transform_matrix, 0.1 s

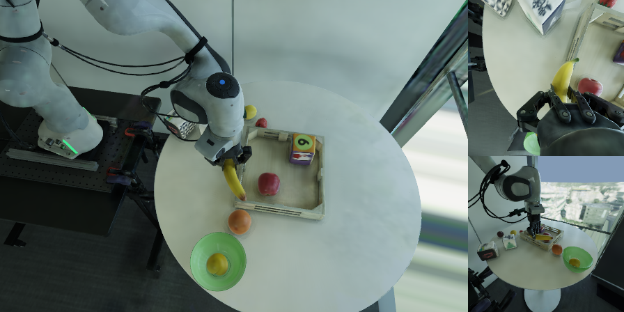R 556 -68 114, 3 1 -100, 97 24 3, 35. Camera 638 -479 874, -8 51 -86, 99 17 1
matrix: -0.240 0.970 0.030 0.556 0.971 0.240 0.008 -0.068 0.001 0.031 -1.000 0.114; gripper: 0.035

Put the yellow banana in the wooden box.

matrix: -0.119 0.993 -0.002 0.601 0.993 0.119 0.001 -0.046 0.001 -0.002 -1.000 0.125; gripper: 0.000
